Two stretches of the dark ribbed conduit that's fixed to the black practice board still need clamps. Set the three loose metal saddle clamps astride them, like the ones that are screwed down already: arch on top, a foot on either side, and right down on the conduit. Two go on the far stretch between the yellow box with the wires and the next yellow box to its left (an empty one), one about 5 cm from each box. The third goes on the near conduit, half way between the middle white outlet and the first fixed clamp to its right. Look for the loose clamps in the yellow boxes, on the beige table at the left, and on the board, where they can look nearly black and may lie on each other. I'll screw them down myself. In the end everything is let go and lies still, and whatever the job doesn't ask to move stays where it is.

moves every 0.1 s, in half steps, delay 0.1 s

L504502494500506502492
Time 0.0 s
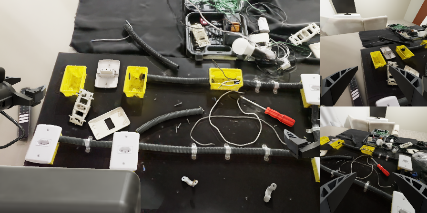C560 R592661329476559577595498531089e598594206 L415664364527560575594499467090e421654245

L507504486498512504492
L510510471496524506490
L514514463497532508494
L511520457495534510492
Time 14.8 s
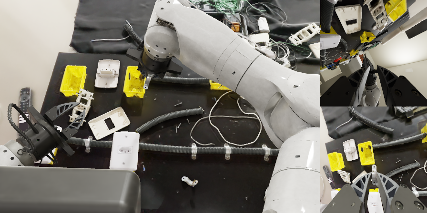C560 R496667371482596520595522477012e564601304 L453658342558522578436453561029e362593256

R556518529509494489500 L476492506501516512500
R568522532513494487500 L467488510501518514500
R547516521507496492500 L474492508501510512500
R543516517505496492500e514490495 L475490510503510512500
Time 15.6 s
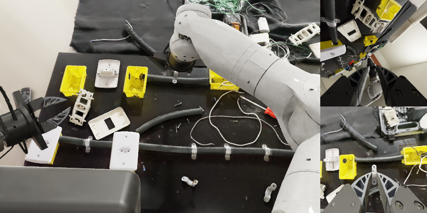C560 R516673381494594533599511488012e570600301 L445656343570533564460445573029e361584251

R556518527509494489500 L476492504499518514500
R572524530511494487500 L469488512501518514500
R545518517507496492500 L477492510501510510500
R533526514504498494500 L479490509501510508500
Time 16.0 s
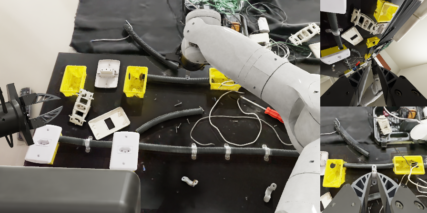C560 R527677386499592539600504494012e572600300 L440655343573540555473443578029e361582250

R525532518504498496500 L480492505501514510500
R529536516504498496500 L477492510503510510500
R521528513502498496500 L482492507501510508500
R517522509502500496500 L486494505501508508500
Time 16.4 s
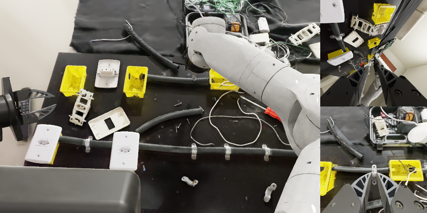C560 R532682390501591542600501496012e572602299 L437654343575545548484442580029e361582249

R508518505 L490492507502504506500
R504518504 L494496502500504504500
R502516504 L492498504
R500514504 L492496504500504502500
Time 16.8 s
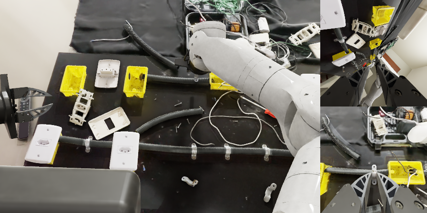C560 R533686391502590543600500496012e571603300 L435653344575548545489442580029e361582250

R500514502 L496496502
R502512502 L496496504502502502500
R502512504 L496498502502504502500
R502510504 L498498502
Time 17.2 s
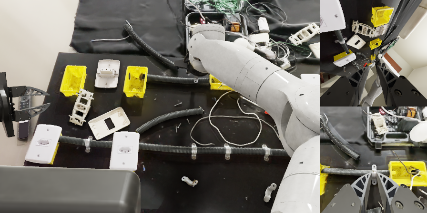C560 R533688391502590543600500496012e570604300 L434653344576549543492441581029e361582250

R500506500 L498498504
hold
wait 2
R500514500
R498526498
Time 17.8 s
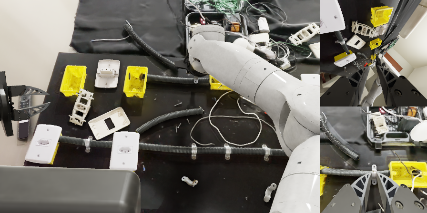C560 R533689392502590543600500496012e569605300 L434653344576549543493441580029e361582250

R498530496
R500526498
R500522500
R502518500
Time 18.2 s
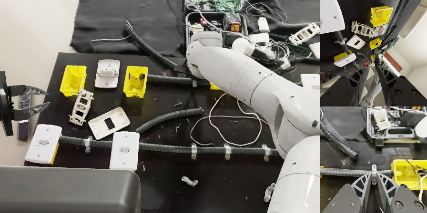C560 R533694391502590543600500496012e567607300 L434653344576549543493441580029e361582250

R500512500
R502506500
R500504500
hold
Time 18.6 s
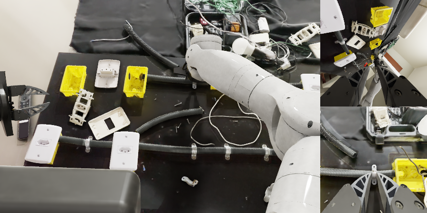C560 R533696391502590543600500496012e567608301 L434653344576549543493441580029e361582250

R500502500498500500515
R500500500498500500515
R500500502500500500510
hold
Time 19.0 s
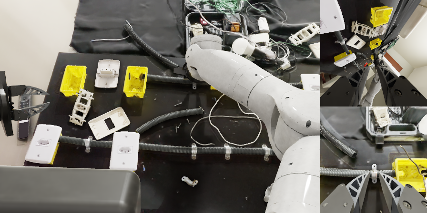C560 R533697391502591542600500496024e566608301 L434653344576549543493441580029e361582250

hold
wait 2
R499482492
R499464484
R502438466
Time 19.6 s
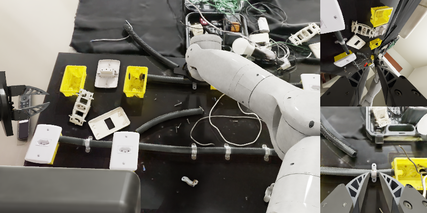C560 R533695390503591542600499495025e568607300 L434653344576549543493441580029e361582250

R507422449498502502500
R518444441498506502500
R524470438498506502500
R530488434494506502500
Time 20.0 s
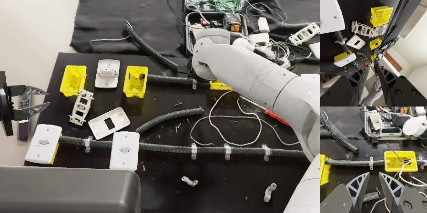C560 R536683380503591541600500493025e579602294 L434653344576549543493441580029e361582250

R532492436494508502500
R534494436496510502500
R534498432494510502500
R521498457496506500500
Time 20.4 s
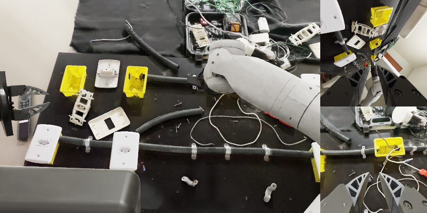C560 R542682367505593537599501486025e588600286 L434653344576549543493441580029e361582250

R521498457496506500500
R526496442496508502500
R538498433494510502500
R523498456496506502500
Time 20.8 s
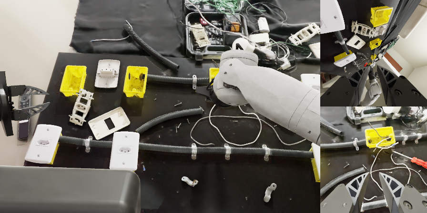C560 R548681357506594534598501481025e594599279 L434653344576549543493441580029e361582250

R521498457496506500500
R526498442496508500500
R536498432494510502500
R525500452496506502500
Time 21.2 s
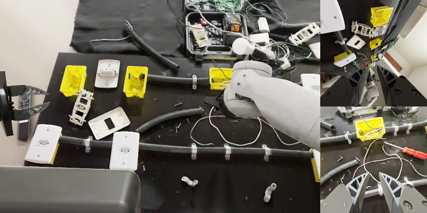C560 R553681347507595531597501476025e599597271 L434653344576549543493441580029e361582250

R525498454496506500500
R526498442494508500500
R536498432494510502500
R523500454496506502500
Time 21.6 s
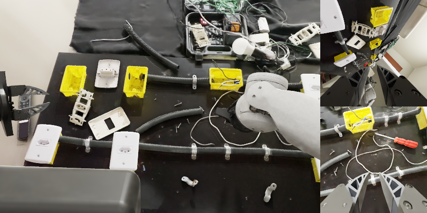C560 R559680336508596528596501471025e603594262 L434653344576549543493441580029e361582250

R523500454496506500500
R526498442496508500500
R536498430494510502500
R523498452496506502500
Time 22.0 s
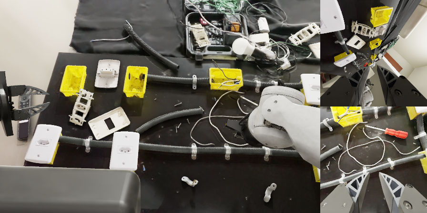C560 R565680326508596525594501466025e605591253 L434653344576549543493441580029e361582250

R523498454496506500500
R526498442494508500500
R536498432494510502500
R521498455496508502500
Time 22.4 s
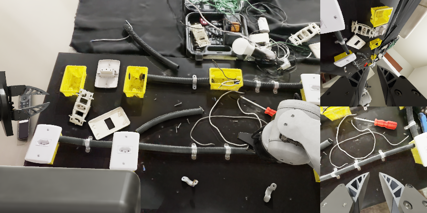C560 R570680316509597522592501461025e607587243 L434653344576549543493441580029e361582250

R521498457496506500500
R521498455496506500500
R525500452496508500500
R518498463496506500500
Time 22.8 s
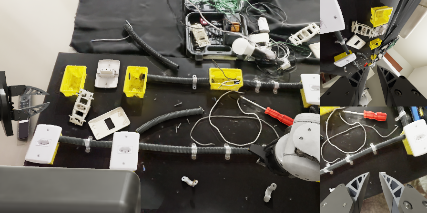C560 R575679307509598519590500456025e607584234 L434653344576549543493441580029e361582250

R514498469
R509500479
R507500482498502500500
R507500484
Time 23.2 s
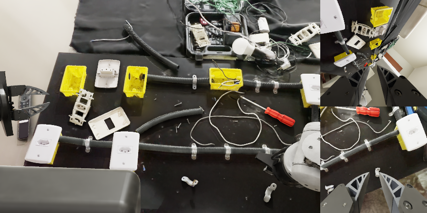C560 R578679302509598517589500454025e606581229 L434653344576549543493441580029e361582250

R505500484498502502500
R505500486
R505498486498502500500
R505500486
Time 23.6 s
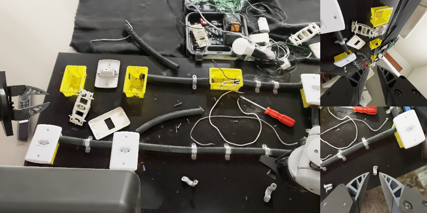C560 R579679299509598516588500453025e605580226 L434653344576549543493441580029e361582250

R503500488
R501500490
R500500494
hold
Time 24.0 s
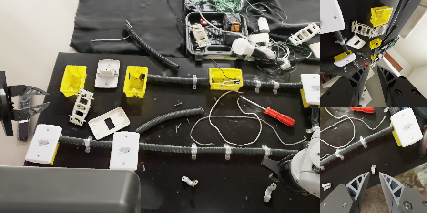C560 R580679297509598516588499452025e605580225 L434653344576549543493441580029e361582250

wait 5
R502528506494502504500
R505554510489504509500
R507566510488504507500
R507564510490502505500
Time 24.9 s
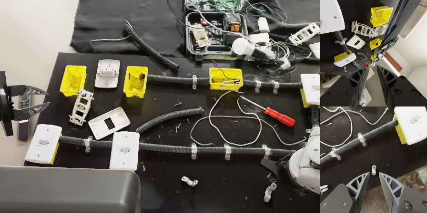C560 R580686298506599511587500451025e606582230 L434653344576549543493441580029e361582250

R504552508494500502500
R504538504
R502524502
R502518502
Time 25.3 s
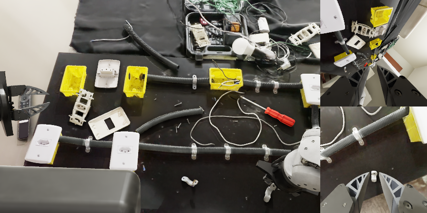C560 R581695299504600508587500451025e607585237 L434653344576549543493441580029e361582250

R502512502
R502508500
hold
hold
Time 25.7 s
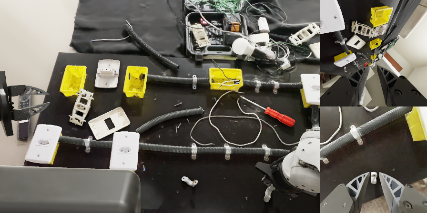C560 R581697299504600508587500451025e607586238 L434653344576549543493441580029e361582250

R502500502500502500483
R502502502500502500483
R500500502500500500490
R500500502500500500495
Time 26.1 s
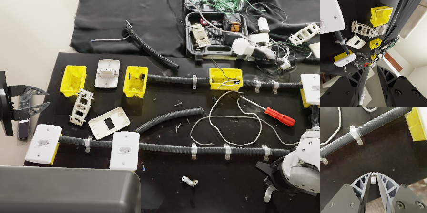C560 R581697300504600508587500451013e607586238 L434653344576549543493441580029e361582250

R500500500500500500495
R500500500500500500495
R500490500 L508500499498502502500
R500480500 L516498501498506504500
R498454500 L532494502500512506500
R496432500 L544492503500516506500
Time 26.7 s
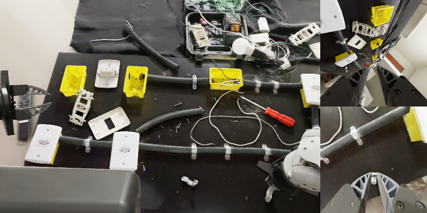C560 R581694299504600507587500451013e607585237 L435653344576551540497442581029e361583251

R498448504 L536492502500512504500
R489454509510496499490 L540492503502516506500
R479448511516492497490 L552494503501522510500
R465456522526486492504 L565488506501524510500
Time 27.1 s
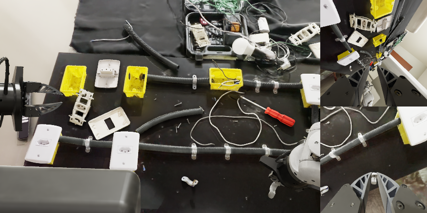C560 R579684300504599511588501452013e606582231 L443652344577556531509442581029e361587256

R458476527532482492500 L565488506501524510500
R447486523532480492490 L565488506501524510500
R451488521532480492490 L565488508501524510500
R447488521532478494504 L567486508503524510500
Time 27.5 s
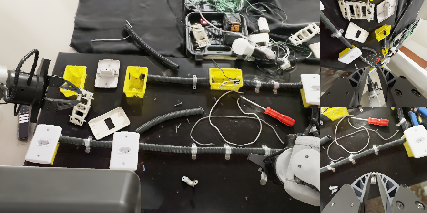C560 R572678307509593534593505464013e606581227 L456651345576562517528444578029e365593267

R451490519530480492500 L567486508503524510500
R449490519530482492490 L567488506501526510500
R445490522530480492490 L565488506501526512500
R447490519530480492504 L567488506501524512500
